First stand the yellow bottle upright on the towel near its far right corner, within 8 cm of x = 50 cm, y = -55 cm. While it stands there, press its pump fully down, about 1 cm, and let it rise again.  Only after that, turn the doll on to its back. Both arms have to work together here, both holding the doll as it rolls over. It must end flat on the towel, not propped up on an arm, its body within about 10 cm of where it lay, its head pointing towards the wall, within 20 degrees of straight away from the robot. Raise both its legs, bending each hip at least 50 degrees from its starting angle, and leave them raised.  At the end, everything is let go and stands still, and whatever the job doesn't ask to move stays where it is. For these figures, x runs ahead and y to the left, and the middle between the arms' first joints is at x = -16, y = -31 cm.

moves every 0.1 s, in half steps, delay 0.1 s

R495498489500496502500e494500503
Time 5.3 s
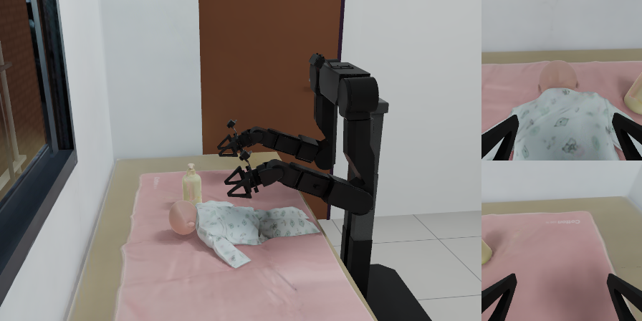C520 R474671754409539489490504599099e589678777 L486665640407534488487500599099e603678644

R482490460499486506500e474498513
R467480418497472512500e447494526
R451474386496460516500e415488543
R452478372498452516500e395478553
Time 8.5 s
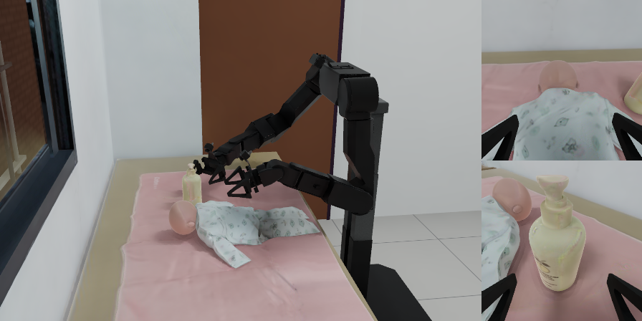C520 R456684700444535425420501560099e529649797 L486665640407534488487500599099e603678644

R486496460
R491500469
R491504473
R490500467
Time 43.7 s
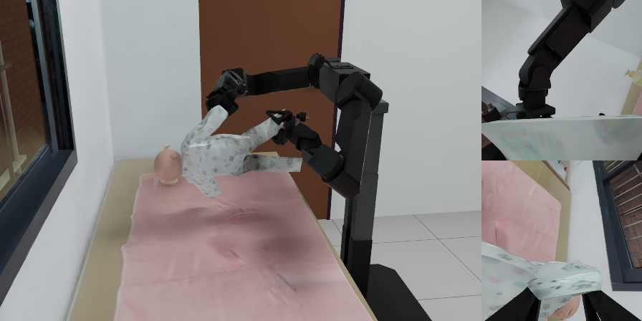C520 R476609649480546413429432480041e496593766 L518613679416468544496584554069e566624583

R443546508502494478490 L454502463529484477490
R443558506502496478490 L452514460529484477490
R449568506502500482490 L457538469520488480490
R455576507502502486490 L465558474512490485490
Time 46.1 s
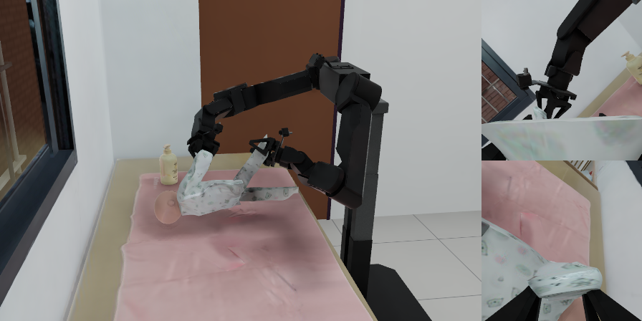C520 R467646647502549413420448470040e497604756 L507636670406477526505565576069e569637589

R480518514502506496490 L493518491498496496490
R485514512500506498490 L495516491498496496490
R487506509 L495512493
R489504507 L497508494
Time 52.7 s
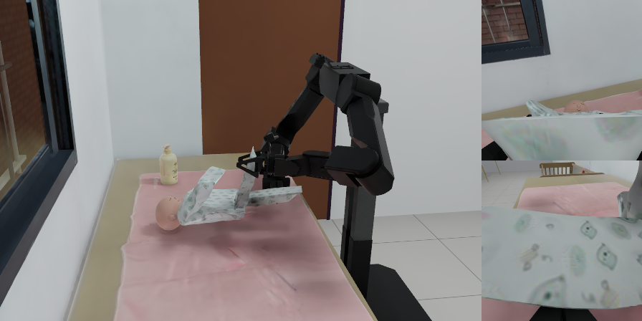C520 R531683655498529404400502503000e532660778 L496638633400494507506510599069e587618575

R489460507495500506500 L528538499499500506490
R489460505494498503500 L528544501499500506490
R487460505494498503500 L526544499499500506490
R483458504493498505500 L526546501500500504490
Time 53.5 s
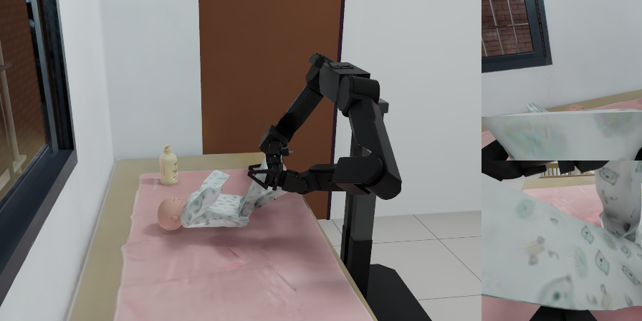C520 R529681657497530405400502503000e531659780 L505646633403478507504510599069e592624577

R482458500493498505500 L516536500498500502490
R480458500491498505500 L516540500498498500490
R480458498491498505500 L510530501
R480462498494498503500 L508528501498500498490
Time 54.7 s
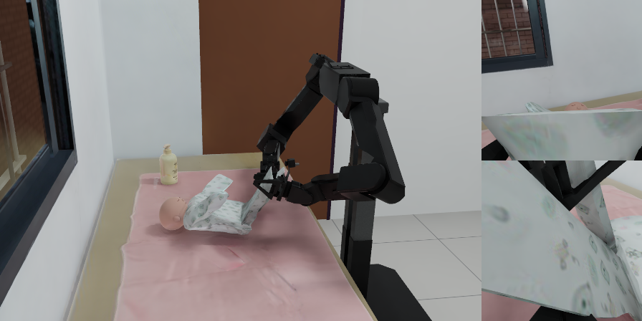C520 R526680657498529404400502502000e529657780 L510653633404471506503511599069e595630579

R480466498495500506500 L504518500
R486472498496500504500 L504516500
R494476499 L504516500
R494476499 L504514500
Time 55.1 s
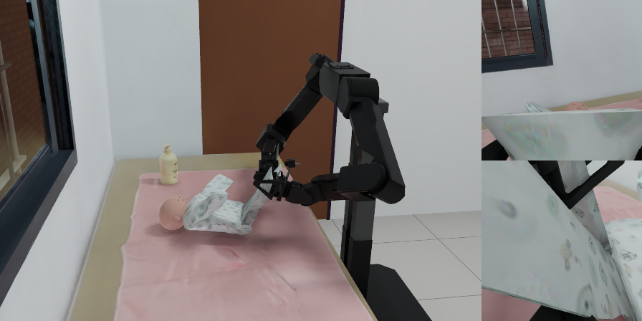C520 R525679657498529404400501503000e528656780 L510653633404471506503511599069e595630579

R494478499 L504514500
R498484498 L504512500
R500492500 L504510500
L502508500
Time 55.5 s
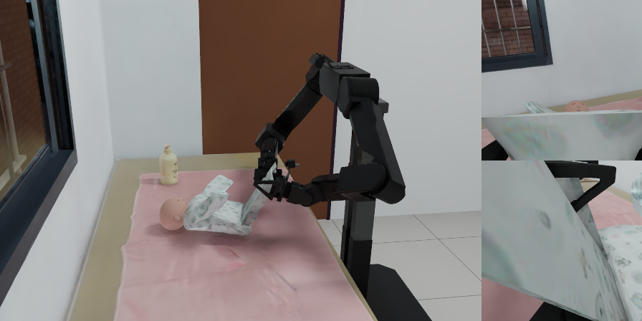C520 R524676657498527404400500502000e528656780 L510654633404472506503511599069e595630579

L502508500
R498504502 L502508500
R496506502 L502506500
R496504502 L502506500
R498504502 L502506500
R498504502 L502506498
R498504502 L502506500
R498504500 L502506500
R498504500 L502506500
R498504502 L502506500
R498504502 L502506498
L502506500
L502504500
L502504500500500500521
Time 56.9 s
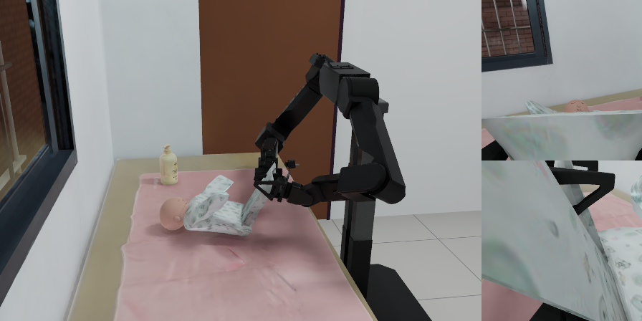C520 R524675657498527404400500502000e528655780 L510654633404472506503511599069e595630579

L502506500500500500521
L500504500500500500518
L496488500
L494482499
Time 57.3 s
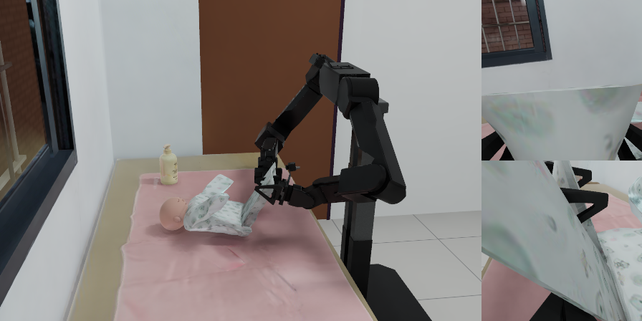C520 R524675657498527404400499502000e528655781 L511657633403475506504512599088e596631580

L494482499
L496486500
R513506528500500500514 L521496496
R522510555500500500507 L545502495
R521514559 L545512497
R521514561502500496515 L548516487
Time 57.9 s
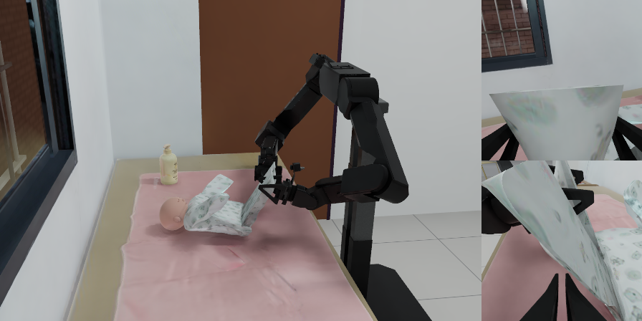C520 R524675664497527404400498503004e528654787 L516658633404472507504512599089e598630579

R523500559498500496518 L555510476
R519498544500500498510 L540512480
R513504544502500496520 L529508475
R516500540498498496519 L526500469
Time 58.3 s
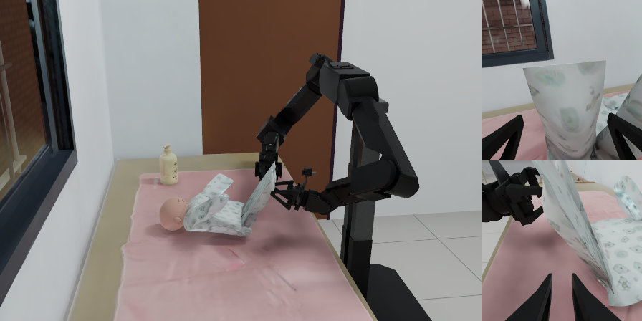C520 R525675672497527404400498503025e531652795 L524660629404472507504511599089e602626578

R515498546500500496511 L528508463
R510508535 L519510474
R515504526500500496520 L506506485
R518502522498498496519 L501506488
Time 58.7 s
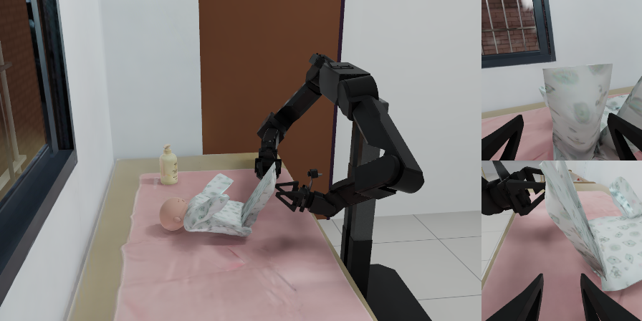C520 R525673678497526404400497503049e532649801 L528659626404472507504510599089e604622576

R515506528500500496510 L501504490
R513508528 L501504490
R516504522 L503504490
R516504522 L501504490
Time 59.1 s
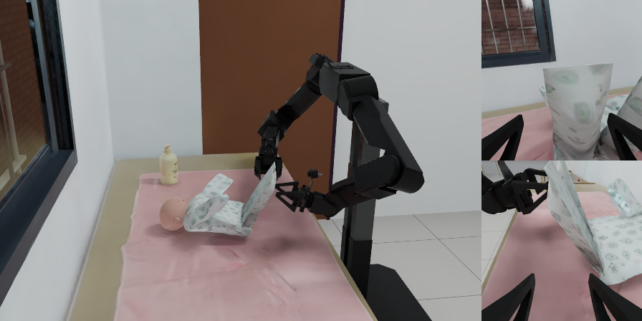C520 R525672681497526404400497503058e532648804 L528659626404472507504510599089e604622576

R514506522 L501506492
R514508520 L500504496
R515508514
R515508508501500494500
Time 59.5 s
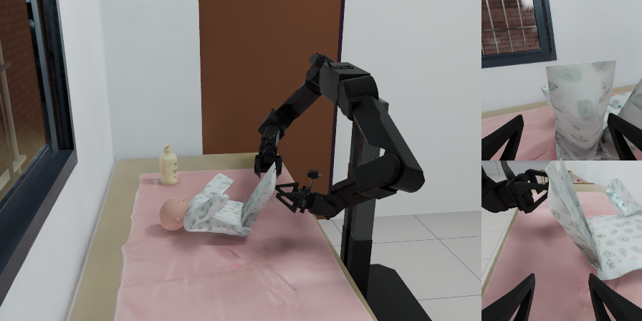C520 R525672684496526404400497503058e533647806 L528660625404472507504511599089e604622576

R515508506
R515508506
R515508506
R511506505
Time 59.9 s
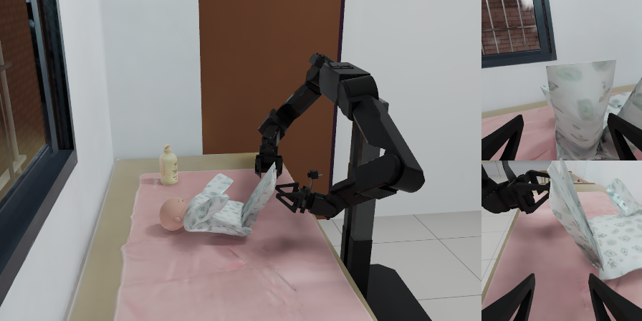C520 R526672684497526404400498503058e534647807 L528660625404472507504511599089e604622576

R504504504
hold
hold
hold
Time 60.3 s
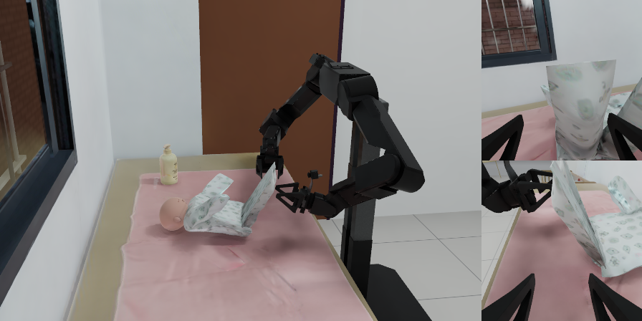C520 R527673685497526404400499503058e534647807 L528660625404472507504511599089e604622576

hold
hold
hold
hold
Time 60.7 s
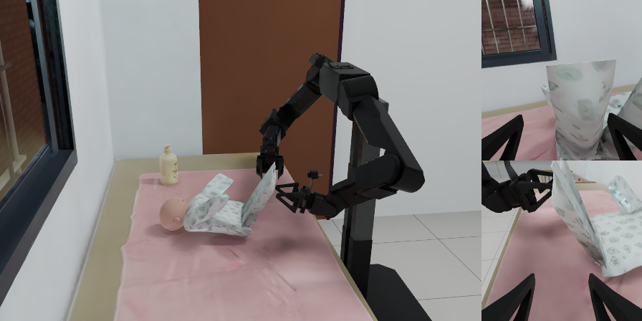C520 R527673685497526404400499503058e534647807 L528660625404472507504511599089e604622576

hold
hold
hold
hold
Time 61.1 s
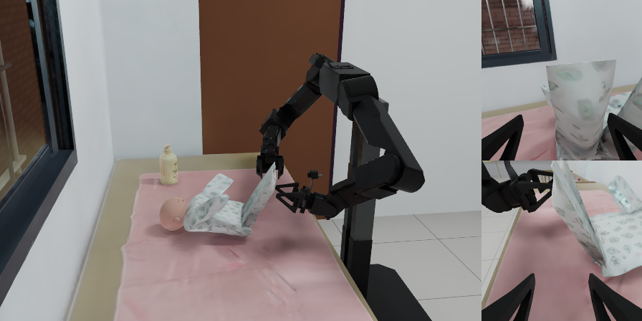C520 R527673685497526404400499503058e535647807 L528660625404472507504511599089e604622576

hold
hold
hold
hold
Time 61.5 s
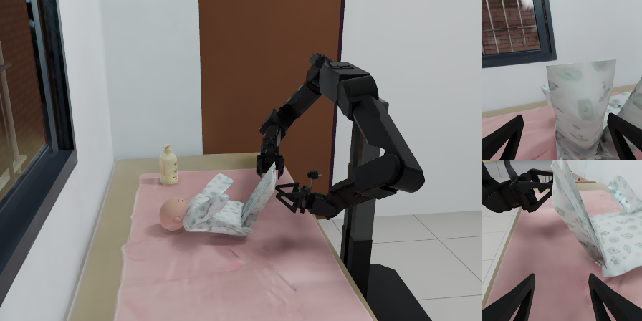C520 R527673685497526404400499503058e535647807 L528660625404472507504511599089e604622576

done
